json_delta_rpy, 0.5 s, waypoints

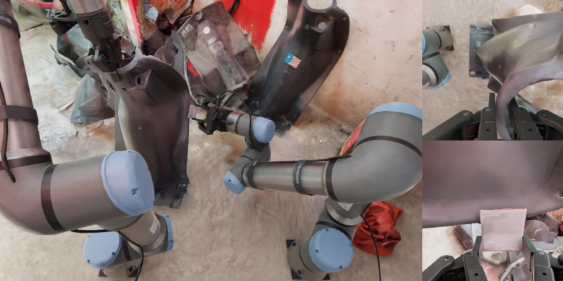R 476 87 288, 55 76 -36, 69 -16 71, 49. L 394 302 531, -16 -11 -98, 99 -7 -16, 17. Camera -134 40 980, 57 -2 -82, 1 -100 3

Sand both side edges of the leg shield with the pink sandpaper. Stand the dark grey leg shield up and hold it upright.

{"right": {"position": {"x": 20.6, "y": -0.4, "z": 20.8}, "rotation": {"roll": -0.1, "pitch": -4.1, "yaw": 0.0}, "grip": 0.43}, "left": {"position": {"x": 0.0, "y": 0.1, "z": -0.2}, "grip": 0.00}}
